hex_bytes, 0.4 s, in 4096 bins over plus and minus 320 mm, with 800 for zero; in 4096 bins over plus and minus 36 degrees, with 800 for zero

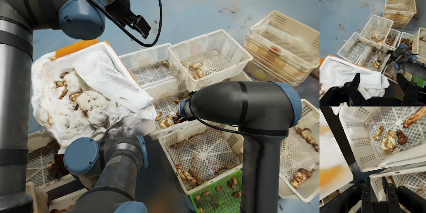R 114 993 517, -61 79 -11, 80 60 -6, 33. L -77 394 527, 29 88 38, 79 1 -61, 88. Camera 1250, 0 85 52, 100 0 0

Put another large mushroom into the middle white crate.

4FFAAFA196286E73FB9F4800800800800800800000
